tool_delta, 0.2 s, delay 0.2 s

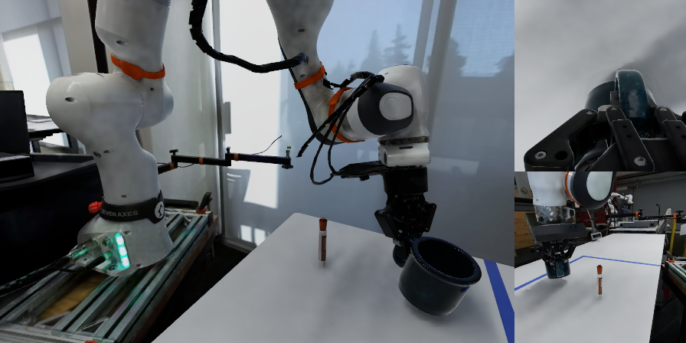R 296 303 459, 8 97 -24, 93 1 36, 25. Camera 399, 0 30 96, 100 0 0

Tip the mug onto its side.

R473503453499550507475
